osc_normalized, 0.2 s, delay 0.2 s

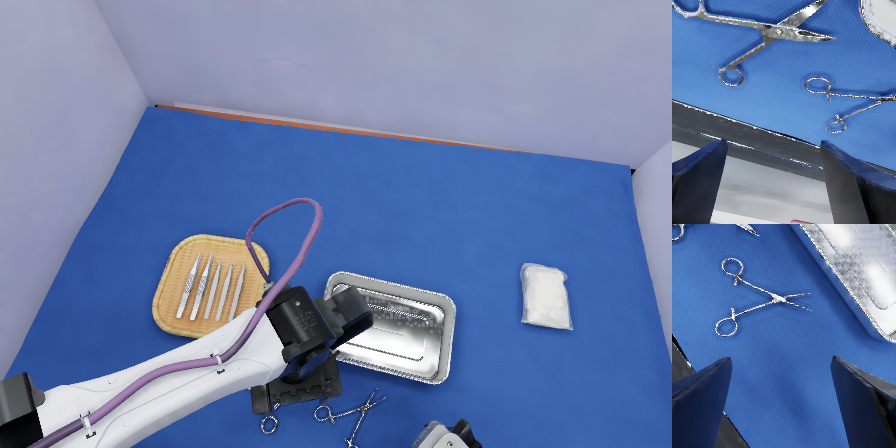R 131 -114 112, 51 66 -55, 79 -61 1, 73. L 168 62 97, -11 9 -99, 37 -92 -13, 69. Camera 143 -1 749, 45 7 -89, 17 -99 0

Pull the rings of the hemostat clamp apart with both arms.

[0.006, -0.031, 0.029, 0.008, -0.006, -0.016, -1.00, -0.001, 0.025, 0.018, -0.003, -0.002, 0.001, -1.00]
